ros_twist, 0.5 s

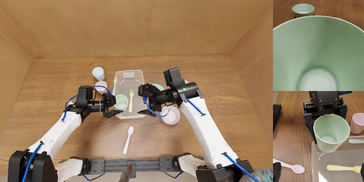R 269 -51 264, 3 82 -58, 100 -4 0, 92. L 292 54 165, 15 -90 -42, -98 -19 4, 65. Camera 67 -33 814, 43 0 -90, -3 -100 -1

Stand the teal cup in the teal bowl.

right_twist: {linear: {x: 0.000, y: 0.000, z: 0.000}, angular: {x: 0.00, y: 0.00, z: 0.00}}
right_gripper: {position: 0.093}
left_twist: {linear: {x: -0.017, y: -0.029, z: -0.001}, angular: {x: 0.00, y: 0.02, z: -0.10}}
left_gripper: {position: 0.024}
